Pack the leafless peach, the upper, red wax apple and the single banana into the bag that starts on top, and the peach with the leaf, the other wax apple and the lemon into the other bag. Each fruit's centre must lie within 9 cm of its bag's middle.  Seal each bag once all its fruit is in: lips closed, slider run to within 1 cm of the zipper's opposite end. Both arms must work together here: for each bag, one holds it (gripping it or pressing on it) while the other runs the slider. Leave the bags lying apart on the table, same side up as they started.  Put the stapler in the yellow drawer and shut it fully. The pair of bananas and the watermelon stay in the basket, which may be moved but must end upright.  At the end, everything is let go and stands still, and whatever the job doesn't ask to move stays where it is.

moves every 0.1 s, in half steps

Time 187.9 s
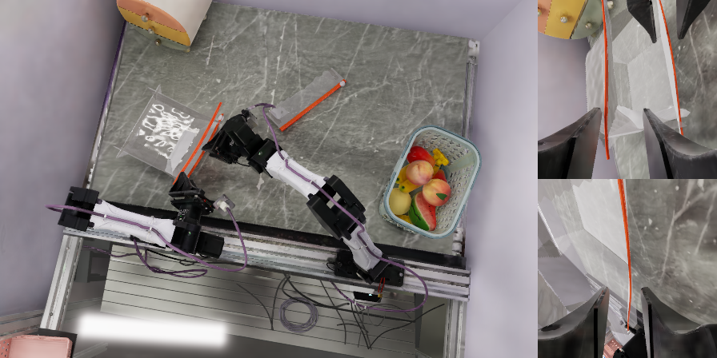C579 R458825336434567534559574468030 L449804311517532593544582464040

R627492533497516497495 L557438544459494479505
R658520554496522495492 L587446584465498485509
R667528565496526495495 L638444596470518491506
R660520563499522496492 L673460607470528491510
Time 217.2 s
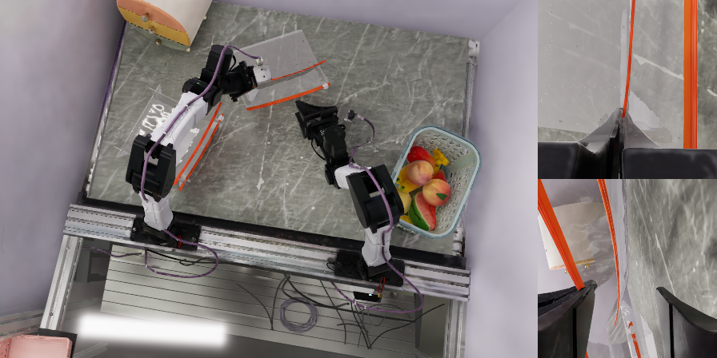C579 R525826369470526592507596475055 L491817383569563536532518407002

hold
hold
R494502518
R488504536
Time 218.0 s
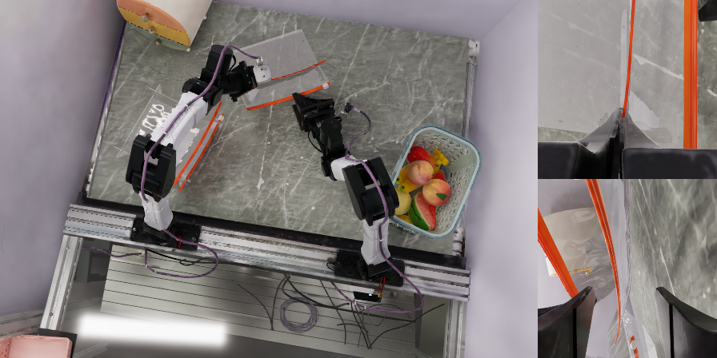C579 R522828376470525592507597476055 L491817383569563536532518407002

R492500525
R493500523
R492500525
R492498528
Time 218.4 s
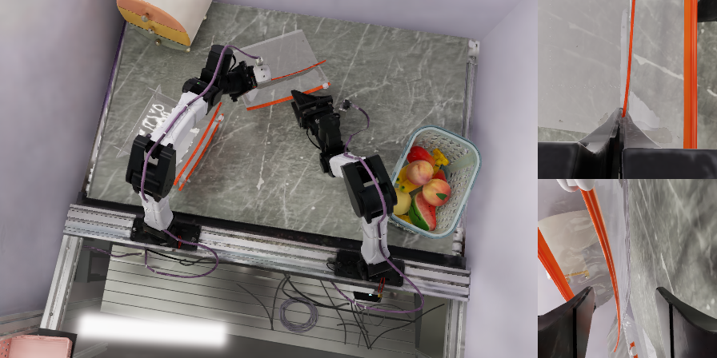C579 R522828379470526592507597475055 L491817383569563536532518407002

R492498528
R492498528
R494498521
R494496515
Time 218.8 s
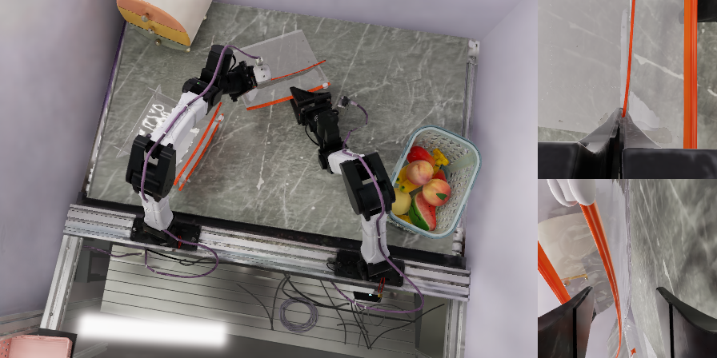C579 R521829381470526592507597475055 L491817383568563536532518407002

R496496511
R498496510
R496494511
R496494511
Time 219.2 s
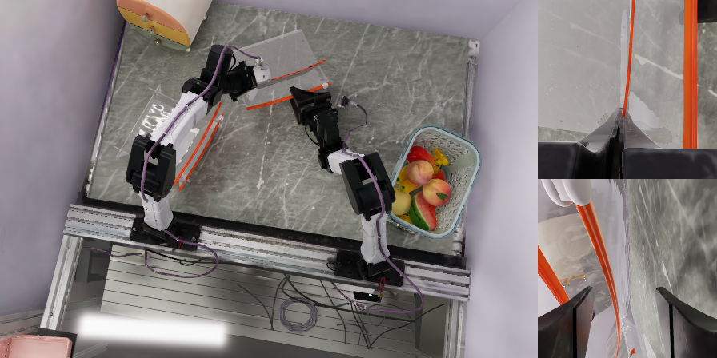C579 R521829381470526592507597475055 L491817383568563536532518407002

R498494510
R499498506
hold
hold
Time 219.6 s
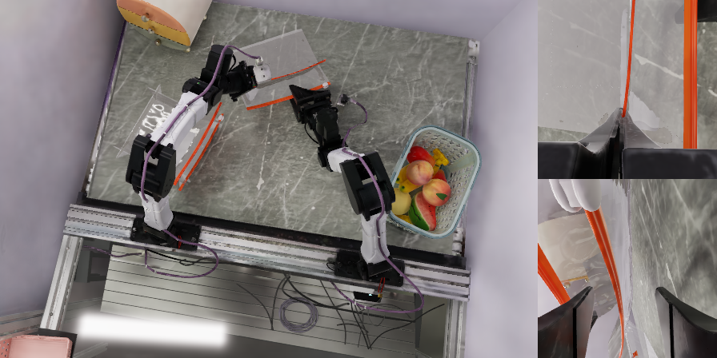C579 R520828382470526592507596475055 L491817383568563536532518407002

R500500500500498500490
R500498500502498499490
R500496500502498499481
R500498500502498499481
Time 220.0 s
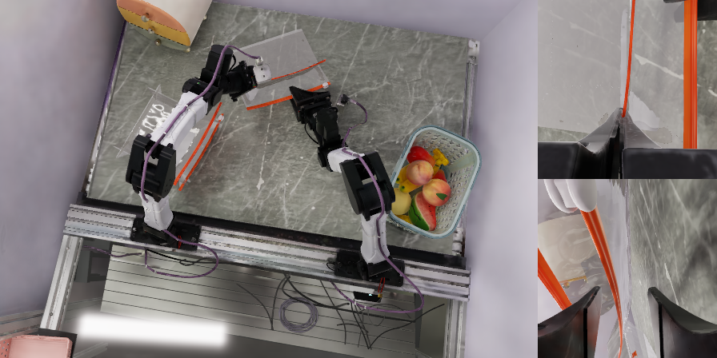C579 R520829382470527591507596474038 L491817383568563536532518407002

R500498500502498499481
R500498500502498499481
R501498502502500499486
R501498502502500499491
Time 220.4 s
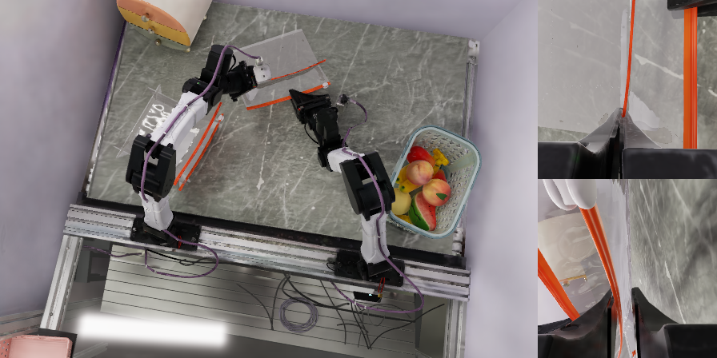C579 R520829382469527591507596474014 L491817383568563536532518407002

hold
hold
hold
hold
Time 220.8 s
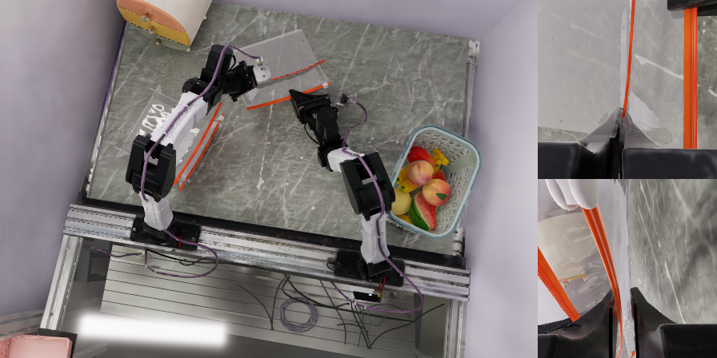C579 R520829382469527591508596475013 L491817383568563536532518407002

R501498502500500500494
R501498502501500502494
R500498500501500502491
hold
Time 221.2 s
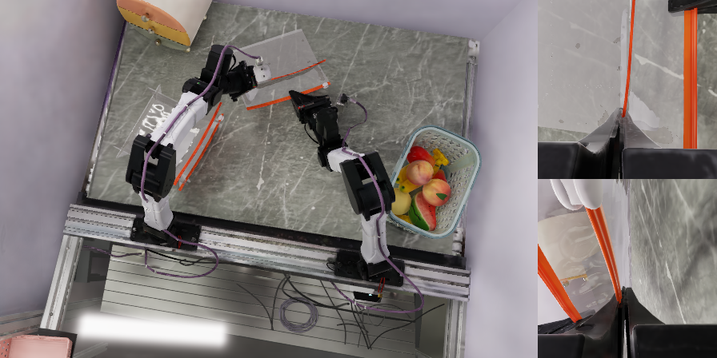C579 R520828382469526591508596475002 L491817383568563536532518407002

hold
hold
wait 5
R502516499 L502506496514500504499
R502530499 L502510490528498508499
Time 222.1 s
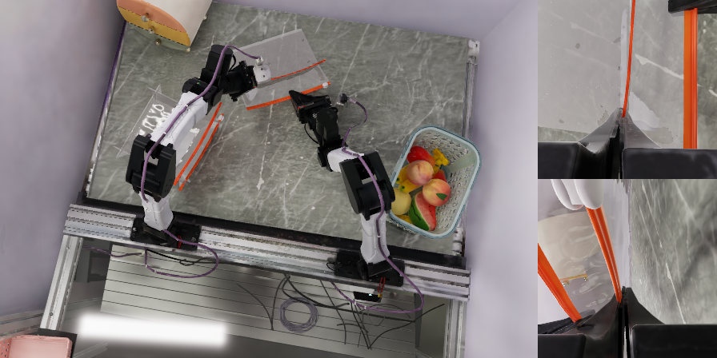C579 R520829382469525592508597476002 L491817383568563537532520407002

R502542499 L503512487540498514499
R500548497 L501508486547498516499
R502548496 L504502486550498516499
R502544496 L505498483551498518499
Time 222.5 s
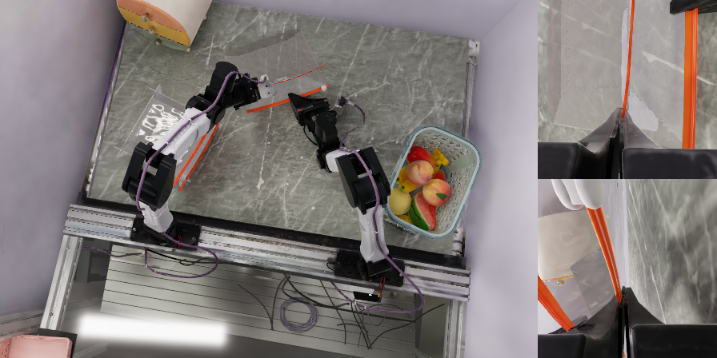C579 R520835382468524592507597477002 L492819380563559550530540414002

R503540497 L505498481554498518499
R504538499 L506496479554498518499
R503528500488502494500 L505486483545498515499
R504516502478502492500 L501474489537500511499
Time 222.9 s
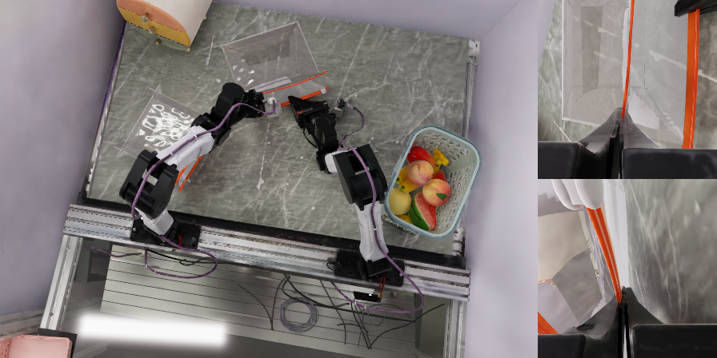C579 R520839382468525591507597476002 L493819377559552562526561425002

R503504503470502488500 L501466494530500509499
R503496503463502486500 L498462494526500507499
R501490502459502484500 L498460494526498507499
R503486500455502483500 L496460493526498507499
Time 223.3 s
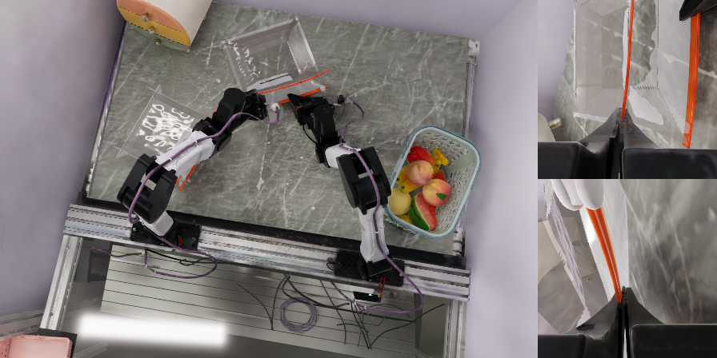C579 R519838384469538587511592464002 L494815377557547567523569432002

R504488499452502482500 L496462493526498507499
R506490495451502481500 L497464490526498507499
R506490492449502482500 L497468490526498507499
R507488489448502481500 L497470487526498507499
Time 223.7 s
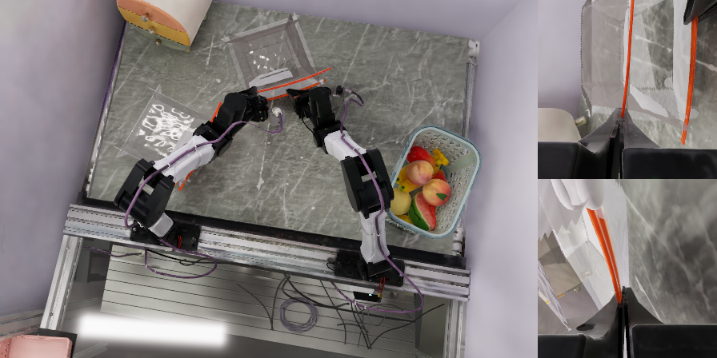C579 R518836387473556578517583447002 L494809377555541572520578441002

R510490484459502484500 L497478490519498505499
R511496478470502488500 L497488490513498503499
R513504474481502492500 L497498490
R513504474485502494500 L496500493
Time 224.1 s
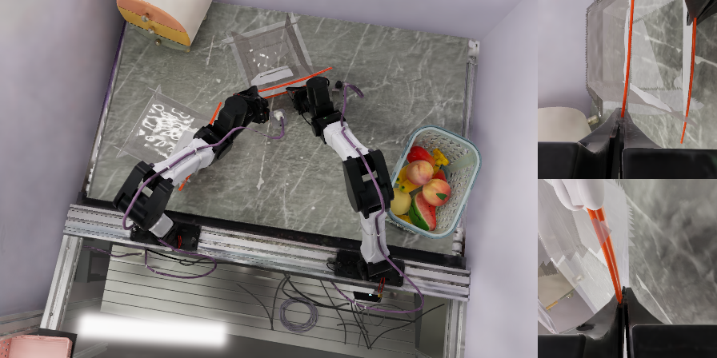C579 R518835387474564572520577439002 L494807376554539574518581444002

R511500478488502494500 L495498494
R511500478488502494500 L495498494
R512500480488502494500 L496498495
R510502484491502495500 L496498498
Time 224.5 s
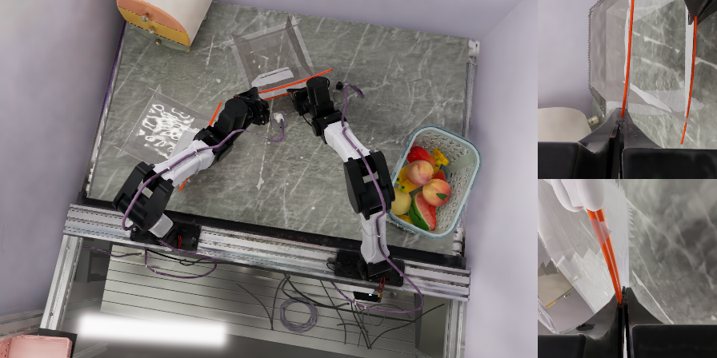C579 R519835386475567570521575437002 L494807375555538575518582445002

R507502489495502497500 L496496501
R505504493 L494498502
R503506497 L495498504
R503508497
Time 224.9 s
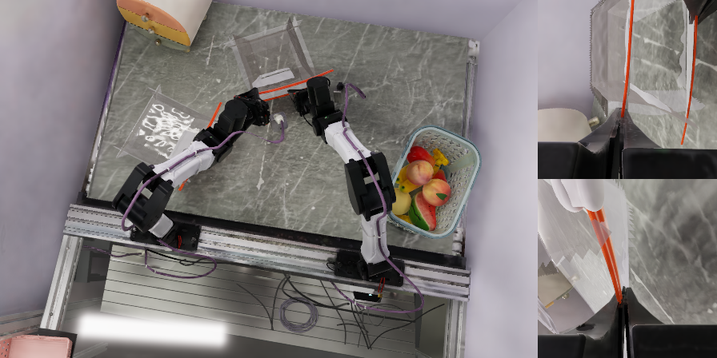C579 R519834385476568570521574436002 L495807375555537574518582446002

R502508499
R502506499
R502508499
R502506499
R502506499
R502506499
R502506499
R502506499499500498530
R502506499499500498530
R502504499499500498524
R498494507 L503504497
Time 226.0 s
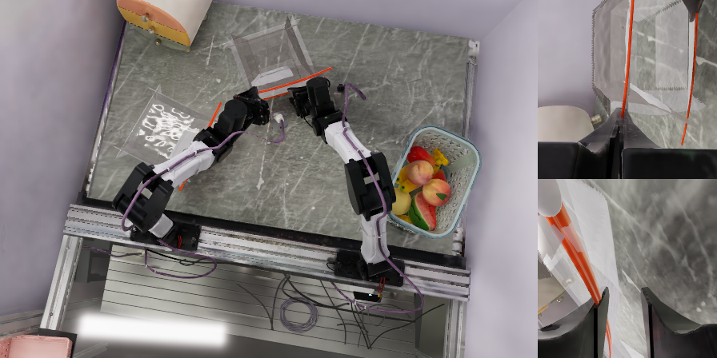C579 R520836384477570568522571433031 L494807375554536576519583447002

R496494508 L503504497
R496494508 L503504497
R496494508 L503504497
R496494508 L503504497
R496494508 L502504499
R504474486 L500504497
R512456464 L500504497
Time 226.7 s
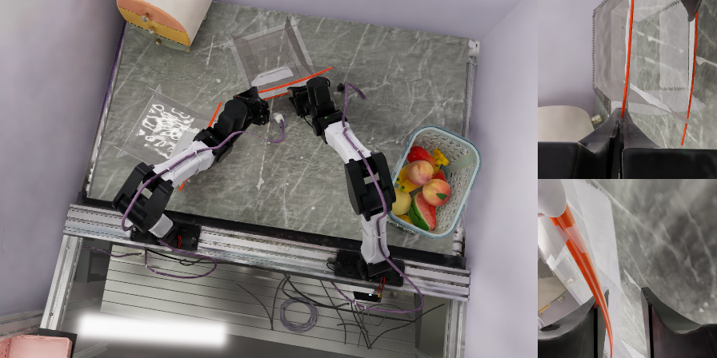C579 R520836384477570568522572434031 L494807375554536576519583447002

R519438441 L500504497
R523420427
R552408421509484485507
R584408419513468469507
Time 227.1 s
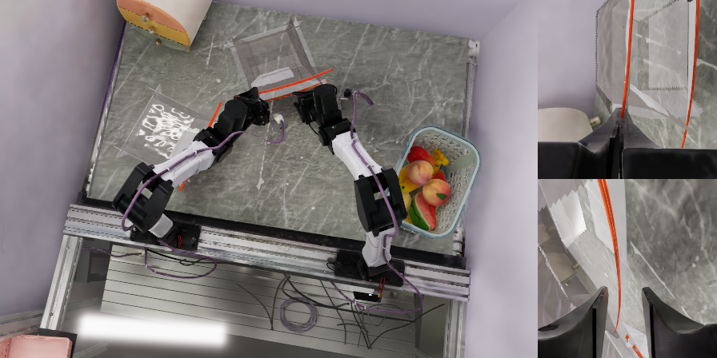C579 R524823375477567571524574438034 L494807375555537575518582446002

R610416413516454453512
R623418410518444444508
R616426402518438439513 L500506500
R603432395515432436508 L500512500
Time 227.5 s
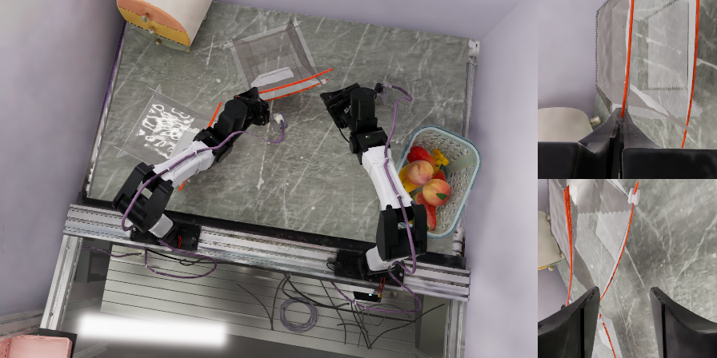C579 R546806366480562576552572454049 L494807375555537575518582446002

R598438392512430436512 L496500508492500496499
R598442392509428436508 L493490516485500494499
R598440392509428436513 L491478523478500492499
R599430396513428437508 L497464525476502489499
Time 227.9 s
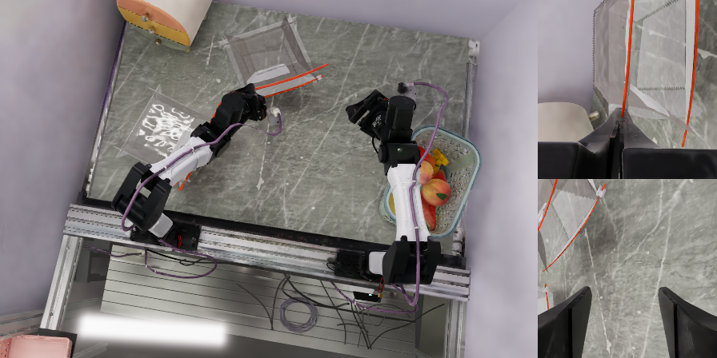C579 R564796354480563575581554476063 L491805378553540575520580443002

R594420403518426439512 L504464520471504487499
R588418402519424441507 L505470516469506487499
R588438402518424444512 L507490505472506492499
R588458399517424445507 L510506497479506494499
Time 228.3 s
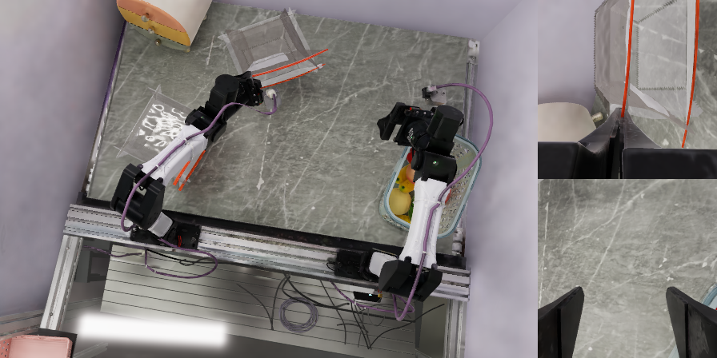C579 R585784342480562575596528503076 L490797383555542572524575438002

R590492395515424446512 L514524489482506497499
R591510397517424448507 L515524490485506497499
R590526401521422450512 L515516493489504496499
R588532405522422451507 L515512496492504496499
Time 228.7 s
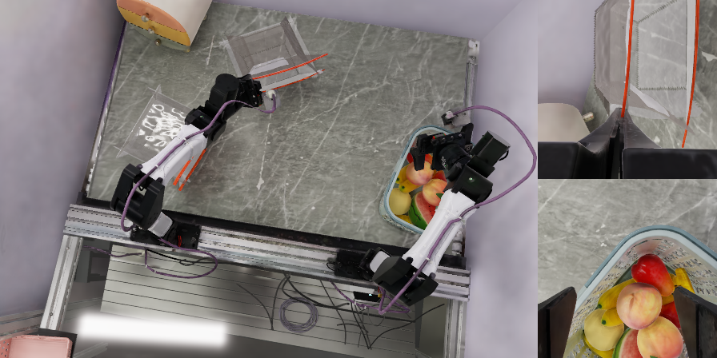C579 R607786327479565573596500527089 L490799381556546569523572434002

R543524439517434468505 L513508500495504497499
R500516472513450484500 L511506501
R466500497512462498500 L508506501
R461488503511474504500 L504506502
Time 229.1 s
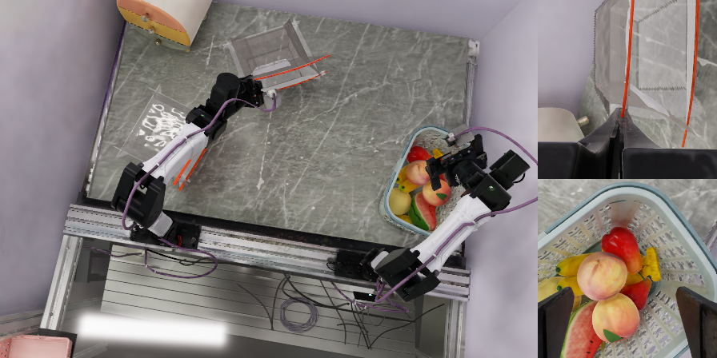C579 R614789320475566571589486544092 L492800381558546567523570432002

R464490503508482509500
R467490504507486512500
R470490504504490512500
R478492505503494510500
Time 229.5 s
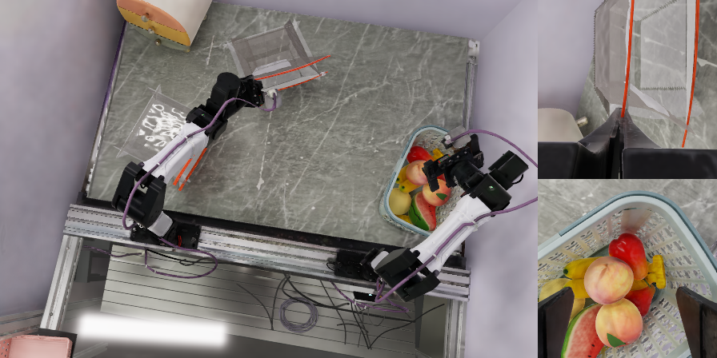C579 R611789320470564571586487549092 L492800381558546567523570432002

R485494504502496506500
R493498504
hold
hold
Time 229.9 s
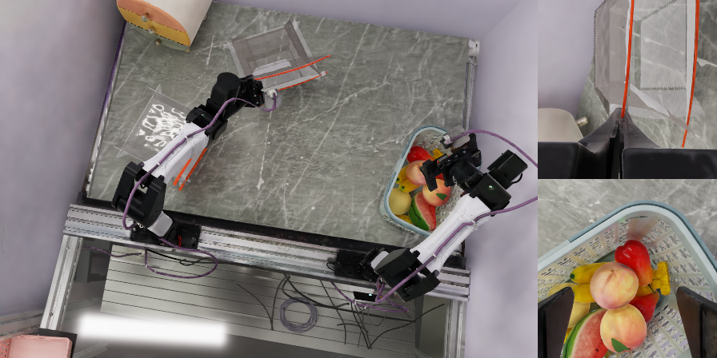C579 R610788321467562571586488550092 L492800381558546567523570432002

hold
R503502500
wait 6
R500530497497504503500
R496560495495508507500
R494574492494510508500
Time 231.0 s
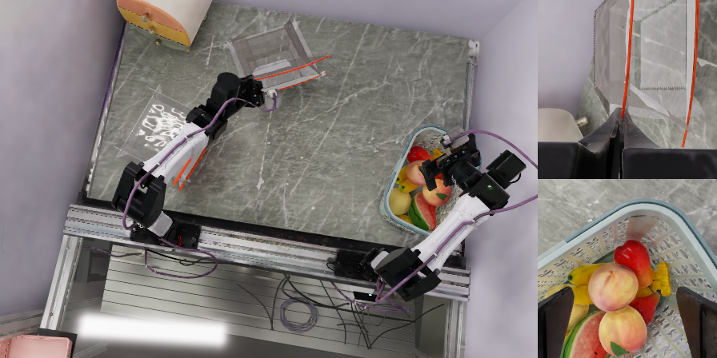C579 R609792321466563570586491550092 L492800381558546567523570432002

R492588491494510508500
R501582494498508501500
R505566496502506496500
R506568498502504496500
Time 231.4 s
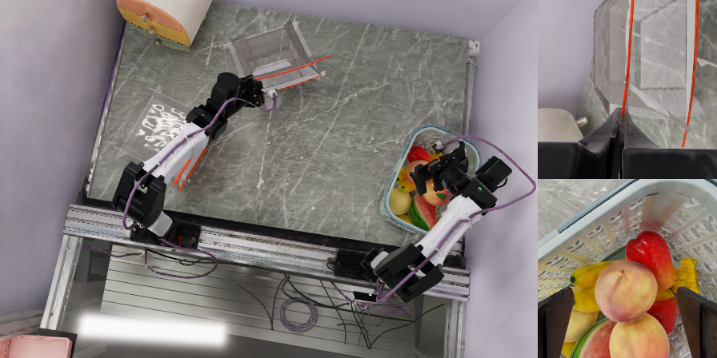C579 R608804320465563569588496548092 L492800381558546567523570432002

R509562498503504495500
R507558496502504496500
R506556495
R507548496
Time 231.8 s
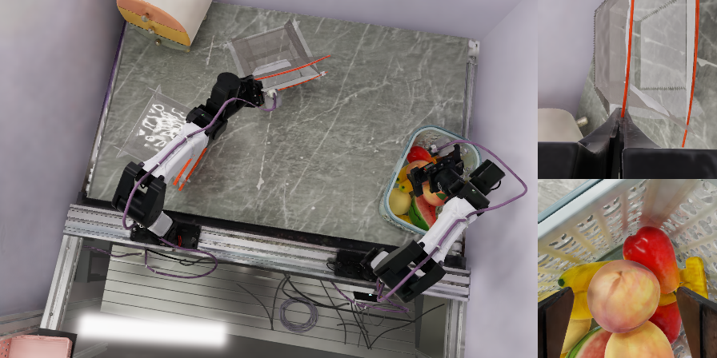C579 R609812320466563570588494548092 L492800381558546567523570432002

R506546495
R504544492
R502542490
R501540492
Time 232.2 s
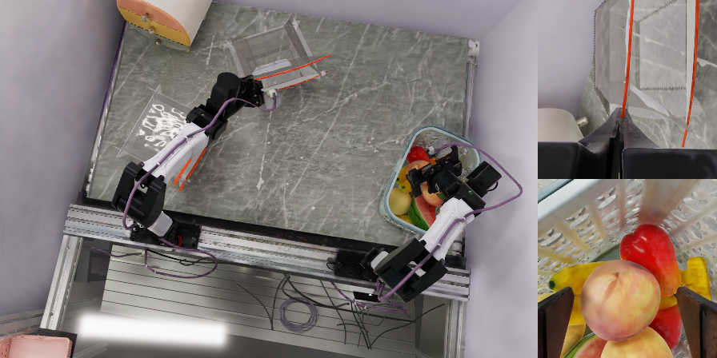C579 R609815321467562571587492548092 L492800381558546567523570432002

R500540490
R501540489
R498540488496504501500
R498532488496504501500
